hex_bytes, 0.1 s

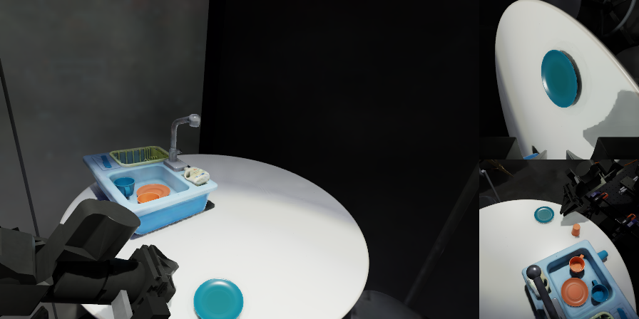R -86 364 330, 65 60 46, -50 80 -34, 22. Camera 431, 5 36 93, 99 -13 0

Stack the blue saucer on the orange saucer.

88A85F81181B82B80AB4D
